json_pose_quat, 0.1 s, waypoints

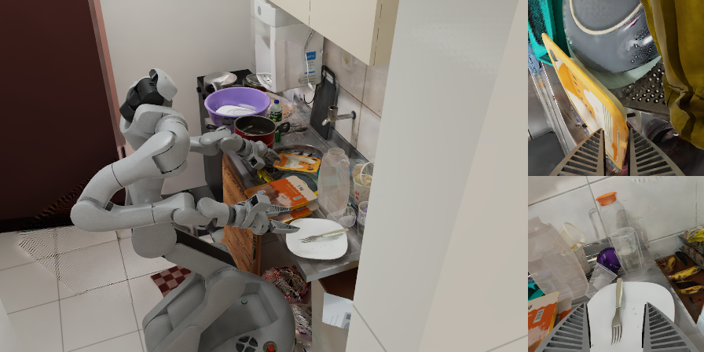R 348 -265 156, 91 7 -41, -6 -96 -29, 66. L 531 298 12, 76 18 -62, -65 22 -73, 28. Camera -221 -1446 1234, 30 77 -56, 93 -37 0
{"right": {"position": [0.348, -0.265, 0.156], "rotation": [0.107, -0.834, 0.103, -0.531], "gripper": 0.066}, "left": {"position": [0.531, 0.298, 0.012], "rotation": [0.384, -0.593, 0.678, -0.202], "gripper": 0.028}}

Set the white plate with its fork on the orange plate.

{"right": {"position": [0.345, -0.269, 0.146], "rotation": [0.138, -0.833, 0.136, -0.518], "gripper": 0.059}, "left": {"position": [0.521, 0.297, 0.016], "rotation": [0.385, -0.593, 0.678, -0.201], "gripper": 0.029}}
